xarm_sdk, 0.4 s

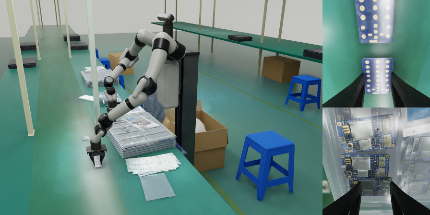R 347 -182 91, -1 0 -100, -11 99 0, 38. L 515 234 18, 0 1 -100, -100 0 0, 33. Base. Camera 647 1681 853, -30 -89 -34, -95 32 0
right.set_servo_cartesian([347.1, -181.8, 90.8, 179.7, -0.7, -173.7])
right.set_gripper_position(356)
left.set_servo_cartesian([515.0, 234.4, 17.9, -179.9, 0.6, -89.8])
left.set_gripper_position(314)
base.move(0.0, 0.0, 0.0)

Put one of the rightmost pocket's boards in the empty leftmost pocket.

right.set_servo_cartesian([347.1, -190.4, 92.6, 180.5, -0.7, -174.0])
right.set_gripper_position(362)
left.set_servo_cartesian([515.0, 234.4, 17.9, -179.8, 0.7, -89.8])
left.set_gripper_position(268)
base.move(-0.2, -0.2, 0.0)
